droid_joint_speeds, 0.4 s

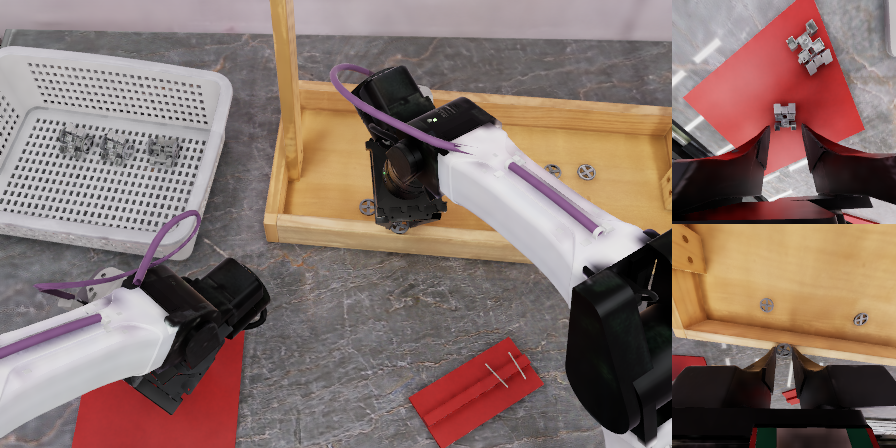R joints 31 122 103 -50 11 24, 401 -68 77, 38 5 -92, 11 -99 0, 24. L joints -39 91 49 -54 -28 -101, 211 197 22, 22 42 -88, 87 -49 -2, 48. Camera -23 -3 841, 47 2 -88, 3 -100 0

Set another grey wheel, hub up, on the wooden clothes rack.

[0.00, 0.00, -0.01, 0.01, 0.00, 0.00, 1.00, 0.00, 0.00, 0.00, 0.01, 0.00, 0.00, 0.44]
